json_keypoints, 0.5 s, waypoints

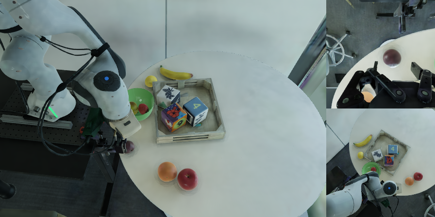R 367 -200 74, 0 0 -100, 0 100 0, 78. Camera 558 -606 872, -7 58 -81, 99 11 0
{"arm": {"points": [366.8, -199.8, 193.9, 367.4, -248.6, 73.9, 367.3, -150.8, 74.0]}}

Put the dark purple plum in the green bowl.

{"arm": {"points": [365.2, -200.0, 149.0, 365.3, -248.8, 29.0, 365.0, -151.3, 29.0]}}
